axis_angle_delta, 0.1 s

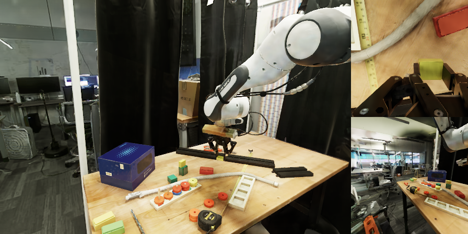R 581 -254 68, 2 -1 -100, 97 24 2, 32. Camera 134 472 482, 70 -67 -25, -70 -72 -2

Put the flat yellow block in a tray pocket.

position: -3.5 1.1 0.4; rotation: 0.00 0.06 1.00 15.0; gripper: 0.0
